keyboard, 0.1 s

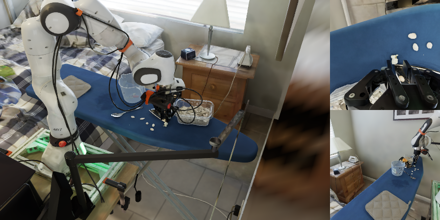R 3 877 1073, 2 100 2, -83 0 56, 30. Camera 914, 0 61 79, 100 0 0

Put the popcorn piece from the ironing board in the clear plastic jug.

> a1 f7 x1
